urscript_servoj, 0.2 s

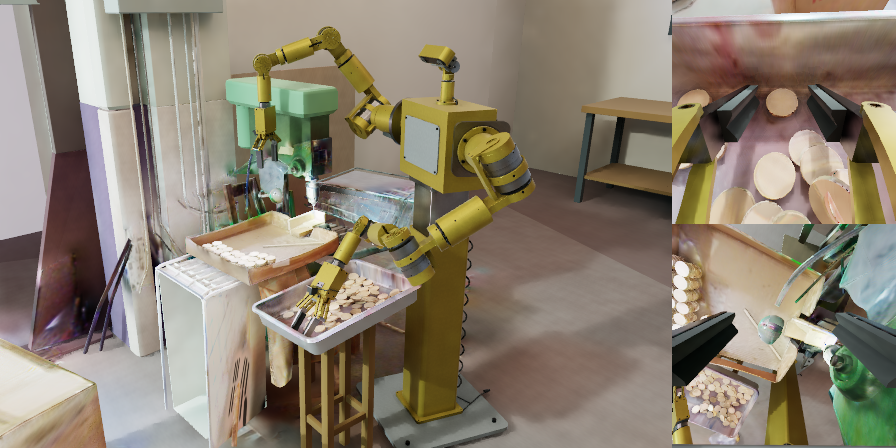R joints 53 74 69 69 -3 72 34, 441 -453 905, -1 -2 -100, -69 -72 2, 91. L joints 32 87 13 -78 -25 97 -116, 519 214 569, 62 27 -74, 29 -95 -11, 51. Camera 926 1687 1468, -31 -89 -34, -94 33 0
servoj([0.9290, 1.2847, 1.2094, 1.1995, -0.0456, 1.2553, 0.6004]) # right
rq_move(0) # right
servoj([0.5565, 1.5163, 0.2189, -1.3532, -0.4394, 1.6855, -2.0282]) # left
rq_move(112) # left

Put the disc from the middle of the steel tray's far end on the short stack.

servoj([0.9317, 1.2819, 1.2072, 1.2019, -0.0483, 1.2552, 0.5976]) # right
servoj([0.5593, 1.5190, 0.2218, -1.3456, -0.4389, 1.6812, -2.0304]) # left
rq_move(107) # left
